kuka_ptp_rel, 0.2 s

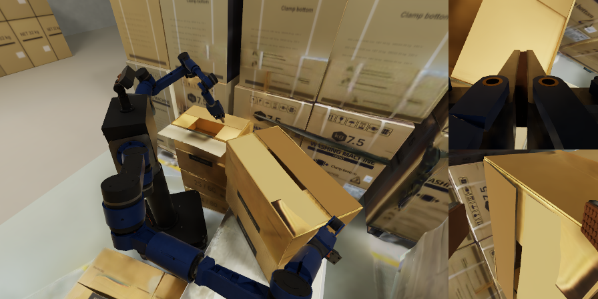R joints -7 -11 -46 160 80 26, 548 -750 584, 70 42 -58, -57 -17 -80, 74. L joints -22 60 -88 95 -92 30, 470 192 376, 42 24 -87, 89 -31 34, 0. Camera 195 -957 1150, 18 73 -66, 97 -24 0

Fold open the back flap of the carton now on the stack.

R: GRIP(75.0)
L: PTP_REL {A1 5.52, A2 0.33, A3 -4.50, A4 7.25, A5 -5.39, A6 1.56}
